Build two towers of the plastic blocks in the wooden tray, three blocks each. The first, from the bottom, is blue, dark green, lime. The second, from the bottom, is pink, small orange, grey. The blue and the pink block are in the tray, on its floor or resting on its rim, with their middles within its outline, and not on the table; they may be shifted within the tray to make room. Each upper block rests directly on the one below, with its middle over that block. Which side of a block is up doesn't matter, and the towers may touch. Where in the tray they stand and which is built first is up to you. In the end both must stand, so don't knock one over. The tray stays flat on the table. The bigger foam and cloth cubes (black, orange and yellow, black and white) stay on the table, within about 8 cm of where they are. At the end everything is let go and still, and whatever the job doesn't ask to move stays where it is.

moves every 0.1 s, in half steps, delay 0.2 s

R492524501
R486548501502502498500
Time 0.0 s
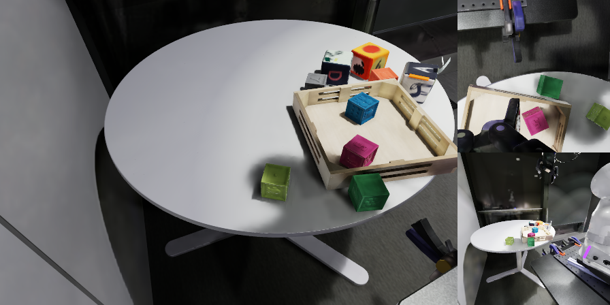C546 R584520339489595471406481472088e646455253

R474590503506506497500
R466612504510508497500
R462628502512510495500
R462630502514512495500
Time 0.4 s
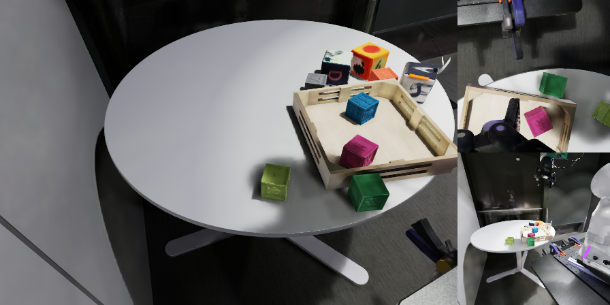C546 R581533339490596473405483474088e645455254

R460628504514514495500
R462630504514514495500
R460630506515514492500
R458630506515514492500
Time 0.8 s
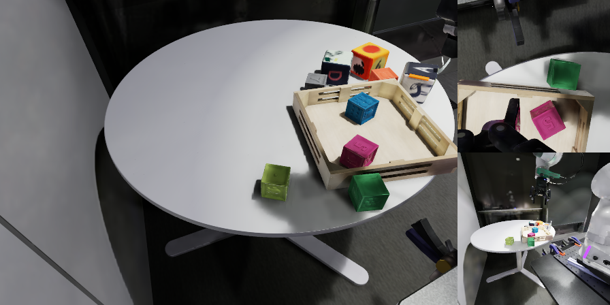C546 R573560339493598483402490481088e641454257

R460628506514512495495
R463628508514512495495
R467624508512510495495
R466618506512508495500
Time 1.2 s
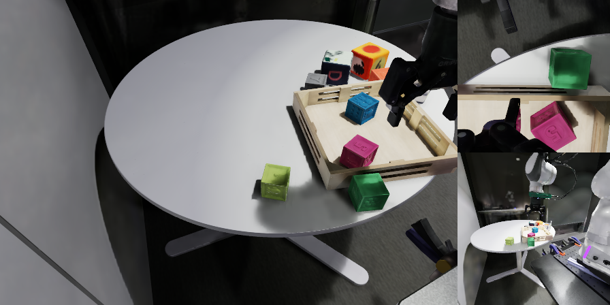C546 R565588340496600493401496490086e630453272

R473590509508506497500
R479568508506504497500
R489528507
R496506502
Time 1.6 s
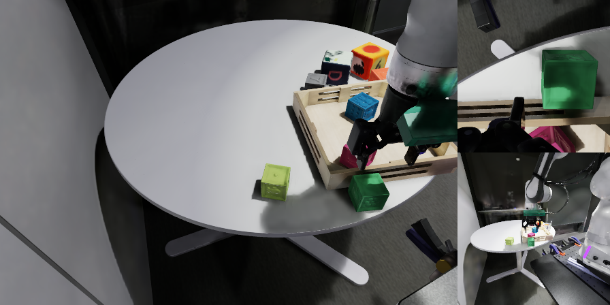C546 R559610340499600499400499496083e618456293

R500494502
hold
hold
hold
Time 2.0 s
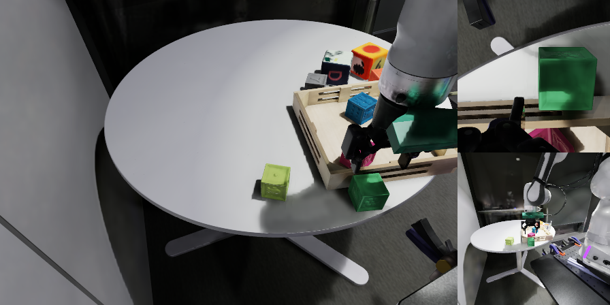C546 R558612341500600501400500496083e616458297

R500522500
R500542502
R498562504
R499566508
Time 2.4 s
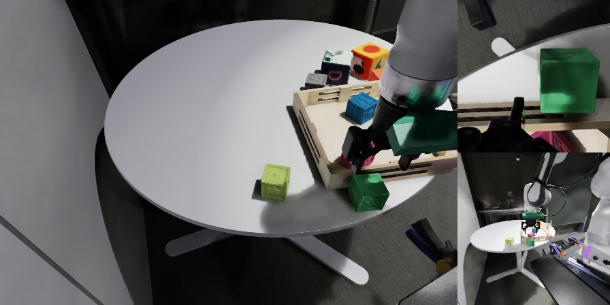C546 R558615341500600500400500496083e615459299

R497556506
R496548502
R496532502
R498526502
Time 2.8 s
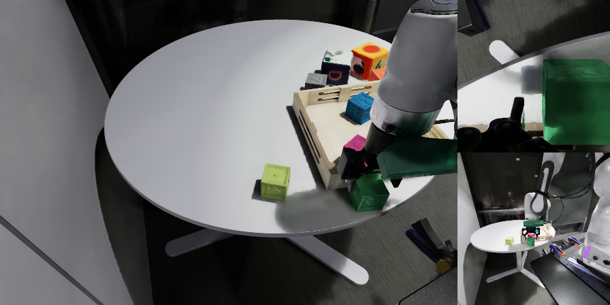C546 R559627341500600500400500496083e608465309

R498514502500498500460
R498506502500498500460
R496500502500500500460
R498500500500500500460
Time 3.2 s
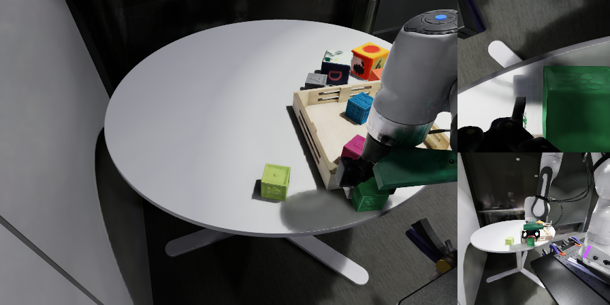C546 R558632341500600500400500496075e605468312

R500500500500500500460
R500500500500500500460
R500502500500500500460
R500502500500500500460
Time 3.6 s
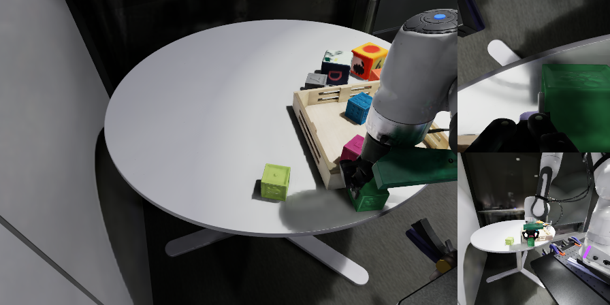C546 R558632342500600500400500495049e605468312

R500476500500500500460
R500452500
R502420502500496500490
R504412500500492500490
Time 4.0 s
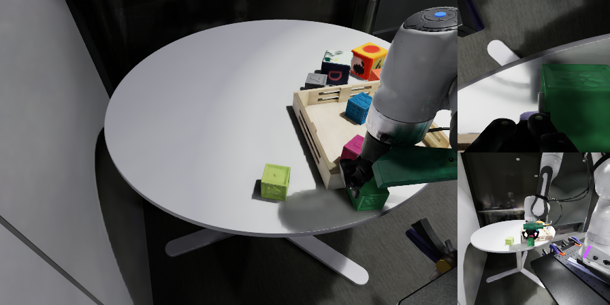C546 R558629342500600500400500496049e607467311

R521428530498488500490
R538446558498484500490
R555472597498478500490
R556482611500472500490
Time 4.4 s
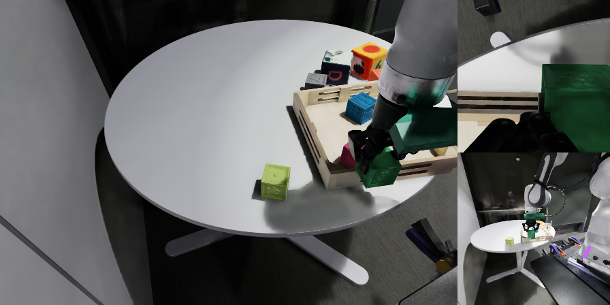C546 R561613346500600500401500488049e617459301

R545492622500470500490
R536494627500470500490
R522498630498470500490
R514498631498472500490
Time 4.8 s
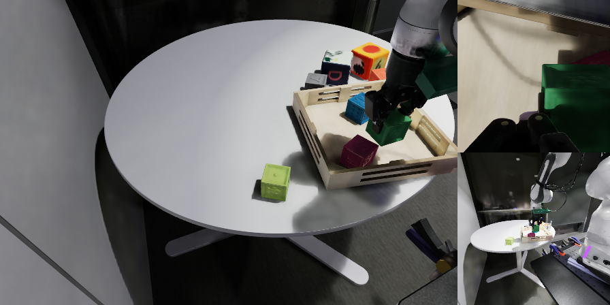C546 R572610370500600501405500468049e621460307

R507498620498476500490
R501498604500482500490
R498498577500488498490
R498498559500492498490
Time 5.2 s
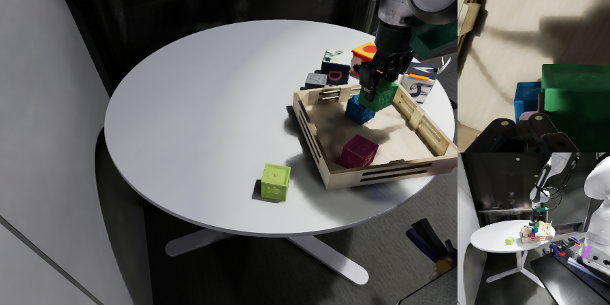C546 R575609397499600500413499451049e623467320

R497500528
R499498508
R500498496
R500496498
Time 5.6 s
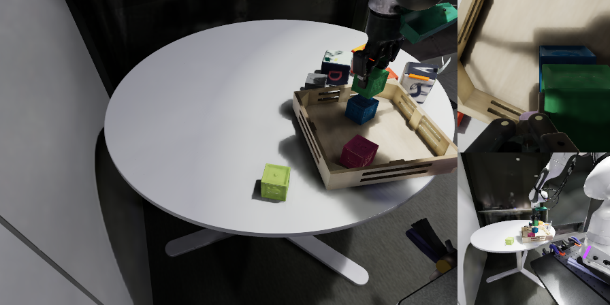C546 R575610407500600500415500447049e623472326

R498496500
hold
hold
hold
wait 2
